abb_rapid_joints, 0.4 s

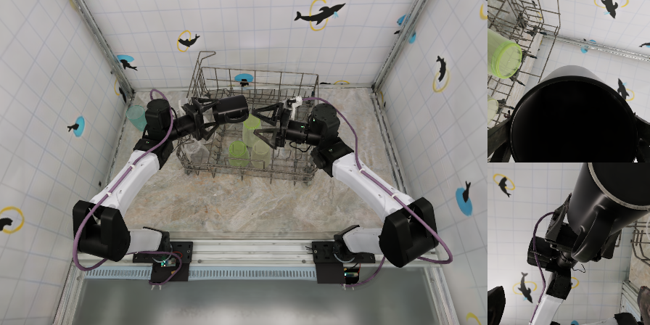R joints 27 74 54 18 -46 86, 293 -21 340, 30 95 -3, 5 -5 -100, 95. L joints -14 76 56 6 40 -92, 364 105 302, 57 -80 -18, 27 -3 96, 79. Camera -177 -10 954, 49 4 -87, 1 -100 -4
T_ROB_R: MoveAbsJ [27.0,74.3,53.9,18.3,-46.2,86.1], vmax, fine, tool0;
T_ROB_R: g_MoveTo 95.3;
T_ROB_L: MoveAbsJ [-14.5,75.7,55.8,5.7,40.3,-92.4], vmax, fine, tool0;
T_ROB_L: g_MoveTo 79.0;

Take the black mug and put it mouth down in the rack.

T_ROB_R: MoveAbsJ [22.7,77.3,54.2,24.6,-43.5,91.1], vmax, fine, tool0;
T_ROB_R: g_MoveTo 95.8;
T_ROB_L: MoveAbsJ [-19.0,74.7,55.0,15.5,39.1,-97.2], vmax, fine, tool0;
T_ROB_L: g_MoveTo 37.4;
